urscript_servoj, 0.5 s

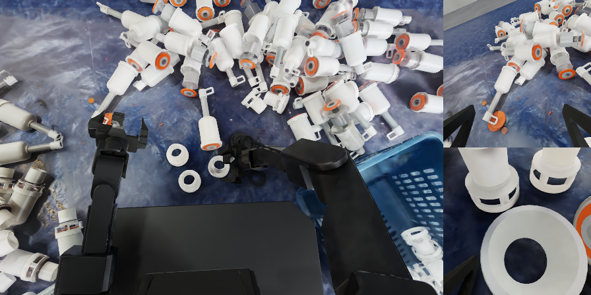R joints -42 16 114 -37 -31 26 -34, 334 -62 26, -4 79 -61, 100 5 -1, 93. L joints -5 -11 -5 104 -6 -2 -32, 435 224 286, 92 0 -39, -12 -95 -29, 99. Camera 162 -11 955, 26 -6 -96, -4 -100 5
servoj([-0.7264, 0.2744, 1.9926, -0.6455, -0.5366, 0.4605, -0.5885]) # right
rq_move(18) # right
servoj([-0.0882, -0.1872, -0.0933, 1.8172, -0.1100, -0.0271, -0.5531]) # left
rq_move(2) # left

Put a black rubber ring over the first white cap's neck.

servoj([-0.7980, 0.3689, 1.9758, -0.8673, -0.5769, 0.4400, -0.4014]) # right
rq_move(16) # right
